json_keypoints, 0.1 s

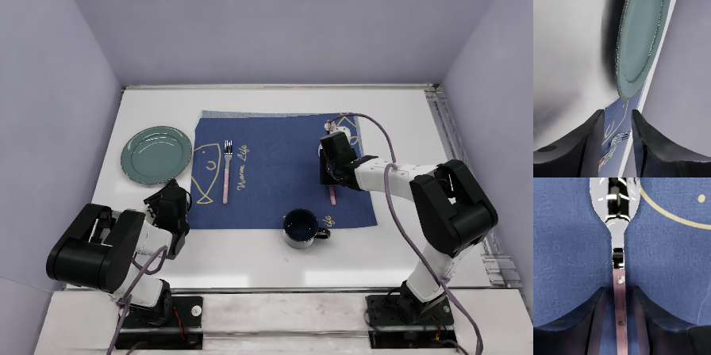R 381 -147 22, 63 2 -78, 4 -100 1, 30. L 330 312 45, 77 45 -45, 39 22 89, 27. Camera -110 45 858, 50 0 -87, -1 -100 0
{"right": {"points": [306.0, -149.7, 115.6, 380.5, -122.3, 22.1, 382.4, -172.6, 22.4]}, "left": {"points": [237.7, 257.1, 99.1, 339.3, 316.8, 66.0, 320.7, 306.3, 23.8]}}

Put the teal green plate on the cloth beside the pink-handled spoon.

{"right": {"points": [306.2, -149.8, 125.7, 380.6, -121.6, 32.3, 382.7, -172.7, 32.6]}, "left": {"points": [241.5, 259.0, 92.7, 343.3, 317.9, 59.2, 324.8, 307.7, 17.6]}}
